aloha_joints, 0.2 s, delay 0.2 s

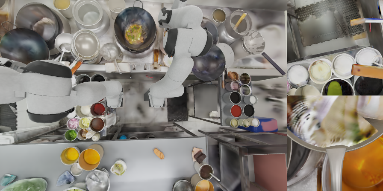R joints 0 21 -7 -114 4 138 36, 612 -303 239, 5 0 -100, -2 -100 0, 11. L joints 9 -13 70 -123 21 113 36, 52 741 389, -13 -2 -99, 97 -22 -12, 8. Camera -89 -3 1053, 7 -8 -99, 0 -100 8
[0.152, -0.227, 1.217, -2.139, 0.369, 1.981, 0.626, 0.10, 0.002, 0.360, -0.128, -1.997, 0.073, 2.403, 0.636, 0.14]

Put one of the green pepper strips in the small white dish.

[0.253, -0.383, 1.486, -1.978, 0.415, 2.011, 0.707, 0.12, 0.002, 0.360, -0.128, -1.997, 0.073, 2.403, 0.636, 0.00]
